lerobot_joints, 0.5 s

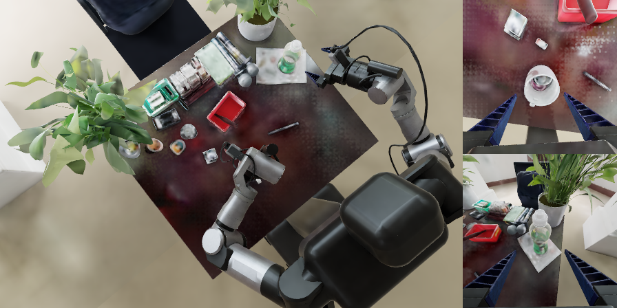R joints -4 -32 -15 -111 -50 56 -108, 473 -341 205, 82 22 -53, 26 -97 0, 103. L joints -51 32 -51 -105 47 100 6, 329 76 114, 12 3 -99, 25 -97 0, 103. Camera 325 175 1415, 6 -5 -100, -64 -77 0
{"right_j1.pos": -3.8, "right_j2.pos": -32.3, "right_j3.pos": -15.4, "right_j4.pos": -111.0, "right_j5.pos": -50.4, "right_j6.pos": 55.9, "right_j7.pos": -107.8, "right_grip.pos": 99, "left_j1.pos": -51.0, "left_j2.pos": 31.9, "left_j3.pos": -51.4, "left_j4.pos": -104.8, "left_j5.pos": 46.9, "left_j6.pos": 99.7, "left_j7.pos": 6.0, "left_grip.pos": 99}

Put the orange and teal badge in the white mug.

{"right_j1.pos": -3.8, "right_j2.pos": -32.3, "right_j3.pos": -15.4, "right_j4.pos": -111.0, "right_j5.pos": -50.4, "right_j6.pos": 55.9, "right_j7.pos": -107.8, "right_grip.pos": 100, "left_j1.pos": -50.7, "left_j2.pos": 47.2, "left_j3.pos": -57.8, "left_j4.pos": -106.6, "left_j5.pos": 33.5, "left_j6.pos": 79.4, "left_j7.pos": 15.6, "left_grip.pos": 78}
